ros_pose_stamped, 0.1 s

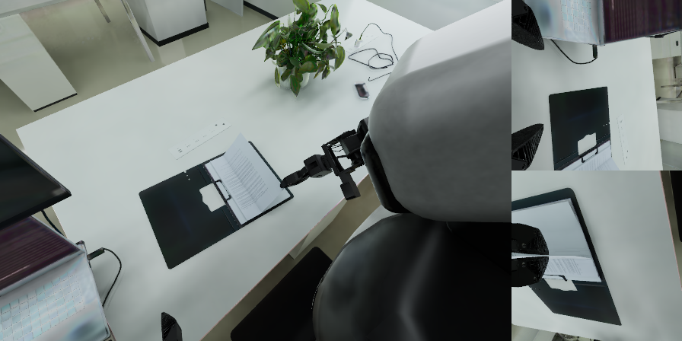R 348 -154 109, 41 56 -72, 14 74 66, 1. L 270 345 254, 79 -20 -57, -26 -97 -2, 92. Camera 115 178 798, 41 -37 -83, -67 -75 0
right_pose: {position: {x: 0.3480, y: -0.1540, z: 0.1088}, orientation: {x: 0.138, y: 0.916, z: 0.333, w: 0.175}}
right_gripper: {position: 0.0008}
left_pose: {position: {x: 0.2702, y: 0.3446, z: 0.2537}, orientation: {x: 0.879, y: -0.120, z: 0.458, w: 0.051}}
left_gripper: {position: 0.0924}

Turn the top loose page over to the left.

right_pose: {position: {x: 0.3490, y: -0.1405, z: 0.1222}, orientation: {x: 0.137, y: 0.917, z: 0.330, w: 0.176}}
right_gripper: {position: 0.0000}
